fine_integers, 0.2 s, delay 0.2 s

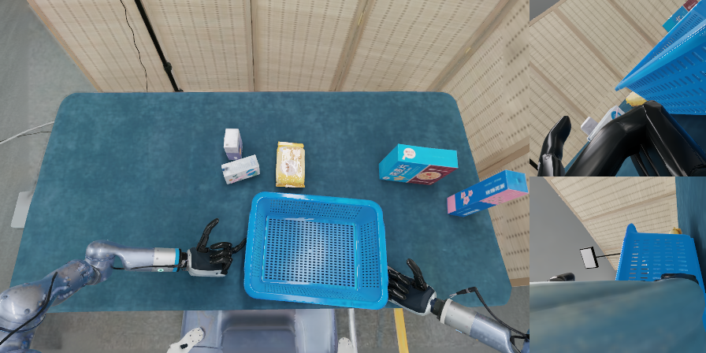R 299 -336 92, 83 43 37, 20 39 -90, 99, tips -12 72 137, -19 157 139, -24 80 87, -36 83 68, -53 81 63. L 367 74 82, 82 -55 16, -30 -64 -70, 99, tips 5 66 138, 17 156 141, 23 76 89, 35 81 71, 51 82 61. Camera 220 -12 840, 38 0 -93, 2 -100 1
29911,-33583,9219,-9543,7640,-7363,9924,-1196,7175,13660,-1880,15743,13870,-2385,7988,8661,-3553,8261,6800,-5291,8131,6322,36666,7398,8248,-14997,12441,-22677,9950,545,6602,13845,1691,15561,14068,2300,7554,8875,3478,8132,7108,5069,8168,6097

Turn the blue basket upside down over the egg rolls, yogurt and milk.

30432,-31579,9396,-9899,6778,-7656,10504,-1196,7174,13661,-1880,15742,13871,-2384,7988,8659,-3553,8262,6800,-5292,8131,6322,35789,5101,8069,-15830,11879,-22526,10500,544,6632,13835,1696,15530,14076,2300,7554,8875,3478,8132,7108,5069,8168,6097
